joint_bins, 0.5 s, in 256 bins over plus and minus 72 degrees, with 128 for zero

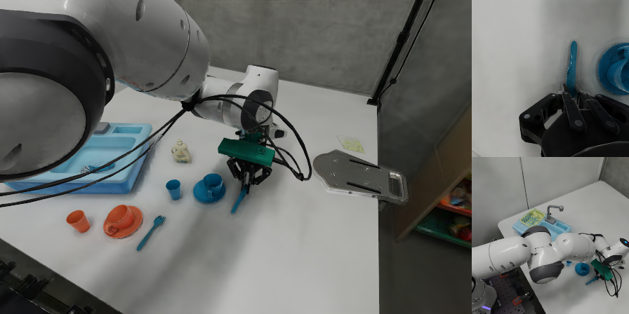R joints -22 73 8 -59 -16 117 -10, 652 -215 20, -26 -1 -97, -2 100 -1, 14. Camera 218 -364 564, 68 29 -67, 39 -92 1

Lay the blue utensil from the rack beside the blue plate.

128 128 128 128 128 128 128 0
